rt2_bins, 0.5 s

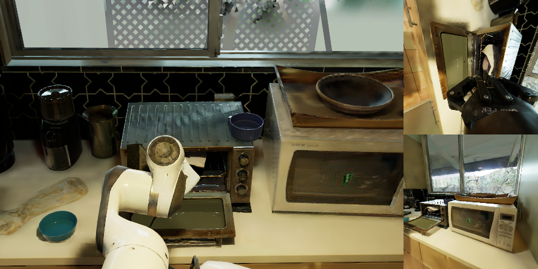R 390 230 241, 68 9 -72, 72 10 69, 16. Camera -647 63 1041, 84 6 -53, 8 -100 1

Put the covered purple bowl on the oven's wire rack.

1 128 128 128 128 128 128 210
